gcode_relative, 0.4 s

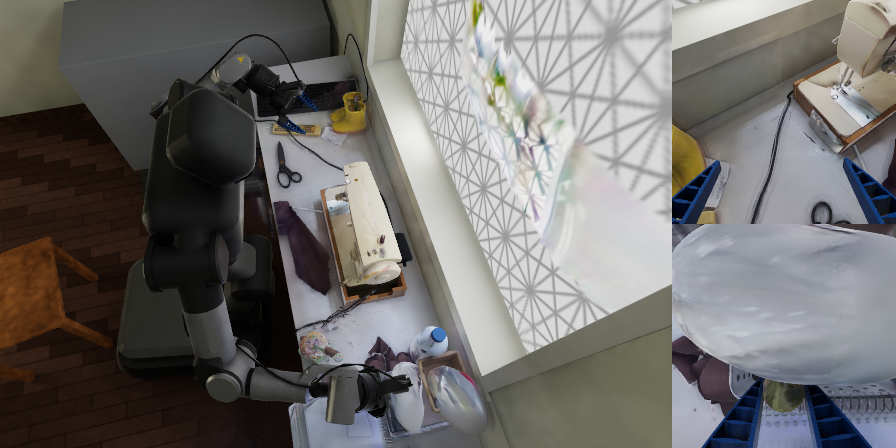R 414 -447 92, 46 8 -89, 16 -99 -1, 31. L 243 404 260, 73 -34 -59, -41 -91 2, 101. Camera 274 -573 1381, 3 46 -89, 100 -7 0

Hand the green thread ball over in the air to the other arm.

T1 G91 G1 X-51.1 Y32.3 Z33.2 A3.6 B3.2 C1.3 S19.6
T2 G91 G1 X0.1 Y-1.1 Z0.2
